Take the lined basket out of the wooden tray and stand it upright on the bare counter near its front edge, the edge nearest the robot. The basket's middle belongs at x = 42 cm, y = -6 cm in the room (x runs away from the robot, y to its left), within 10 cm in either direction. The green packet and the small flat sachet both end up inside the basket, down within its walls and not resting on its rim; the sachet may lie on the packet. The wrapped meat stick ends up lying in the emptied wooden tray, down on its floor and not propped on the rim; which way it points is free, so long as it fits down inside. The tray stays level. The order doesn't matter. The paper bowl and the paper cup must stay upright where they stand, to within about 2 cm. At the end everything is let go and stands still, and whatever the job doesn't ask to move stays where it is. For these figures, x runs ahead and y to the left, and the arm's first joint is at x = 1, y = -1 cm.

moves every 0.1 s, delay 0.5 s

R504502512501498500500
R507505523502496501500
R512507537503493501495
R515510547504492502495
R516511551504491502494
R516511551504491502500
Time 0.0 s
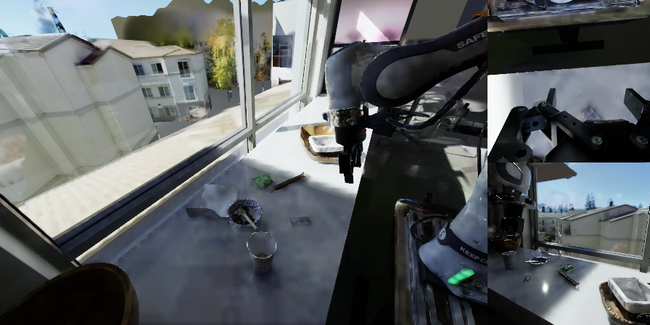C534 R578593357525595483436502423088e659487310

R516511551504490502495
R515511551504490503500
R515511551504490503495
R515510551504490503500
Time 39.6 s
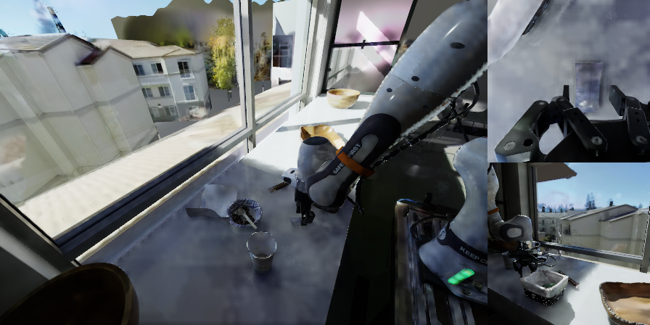C534 R548652366500600500507500400056e603498321

hold
hold
hold
hold
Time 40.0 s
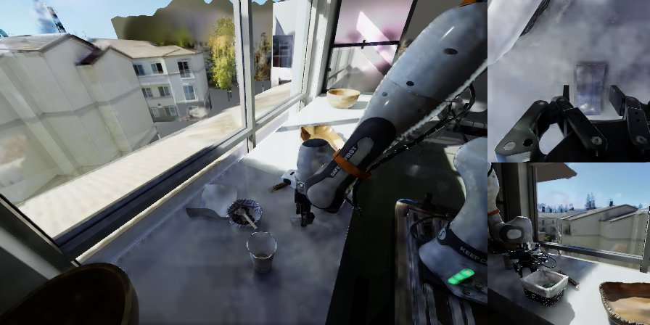C534 R548654367501600501507501400056e602498322

hold
hold
hold
R500500499
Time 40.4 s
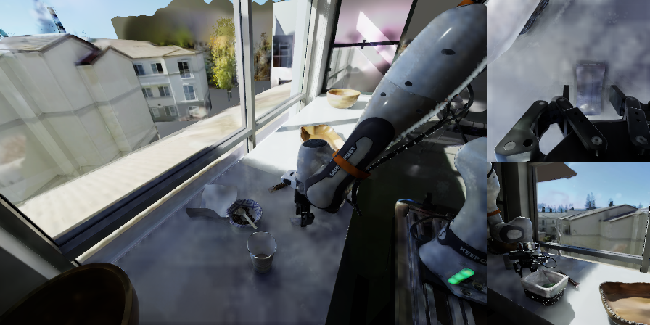C534 R548654367500600500507500400056e602499322

hold
R500500499500500500460
R500500500500500500460
R500500500500500500460
R500500500500500500460
R500500500500500500467
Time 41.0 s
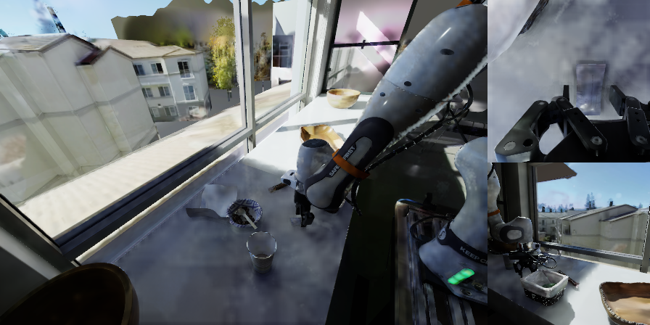C534 R547654366500600500507500400056e602499322

R500500500500500500470
R500500500500500500471
R500500500500500500472
R500500500500500500472
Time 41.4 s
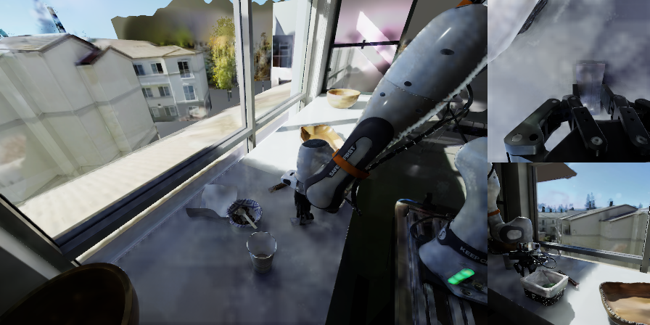C534 R547654366500600500507500400030e602499322

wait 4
R500488500
R500475500
R503453502
R507434500
R516425498496502500490
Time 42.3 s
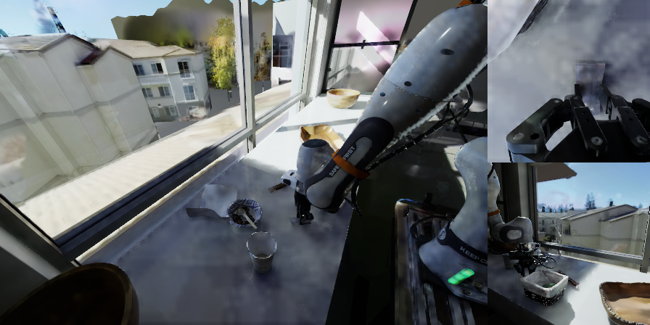C534 R547654366500600500507500400029e603498322

R525423497494502500490
R535435499493503501490
R540446503494503501490
R543460509495502501490
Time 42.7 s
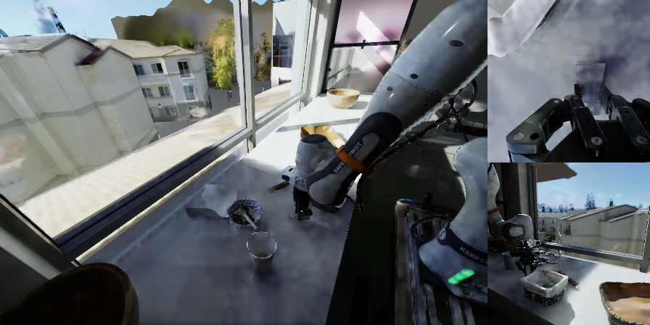C534 R545646371501600505509505401029e610495324

R545471513496502500490
R545482517
R546490519
R546496521
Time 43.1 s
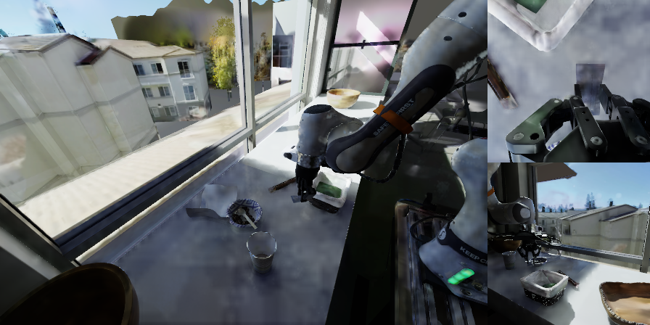C534 R550626375500600503508503400029e633489333

R546501522
R546505523
R546508523
R545513522
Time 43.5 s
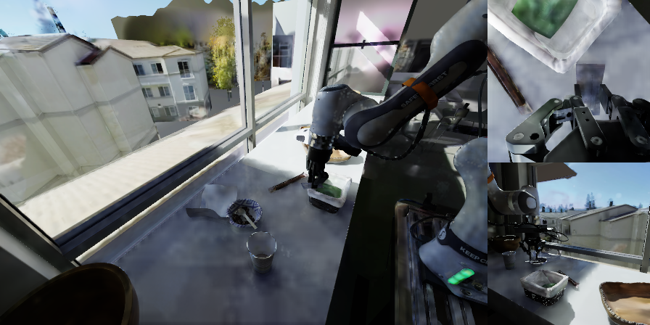C534 R561618382499600500506500400029e652489339

R543518521e512502500
R535527517e495500502
R527535513
R519532508
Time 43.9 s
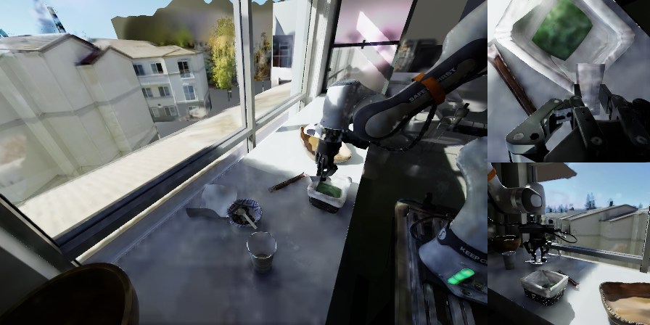C534 R572618390499600500505500400029e659490340

R512534503501499497490
R505532501501499497490
R503532500
R504526501501499497490
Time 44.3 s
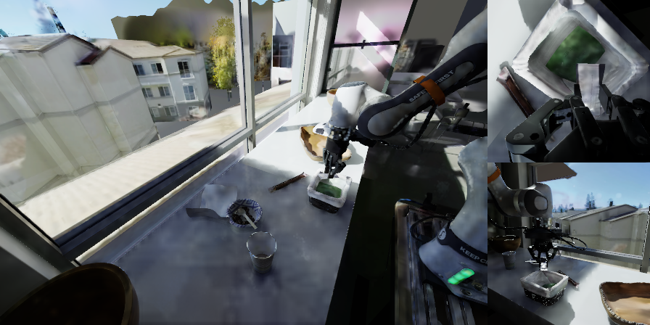C534 R582623397498600499506499400029e661490340

R505523502502499497490
R505520502501500497490
R506518501
R506517502
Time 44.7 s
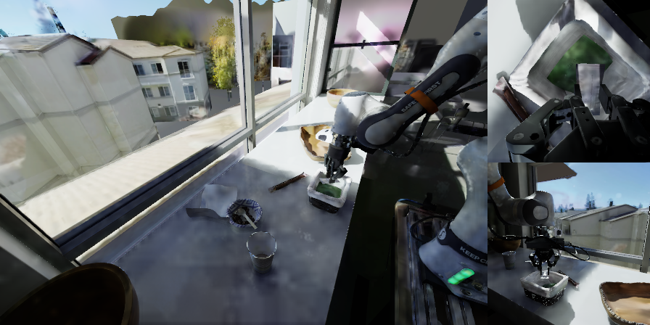C534 R584631397497600498506499400029e654489341

R506514502502499497490
R506513502502499497490
R506512502502499497490
R507511503502499497490
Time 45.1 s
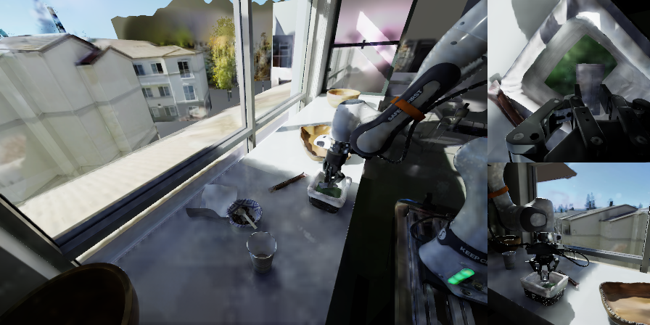C534 R584636397498600498506498400029e644489341

R508509505504499496517
R507506505504499496517
R506504504502499497517
R505502502501500498512
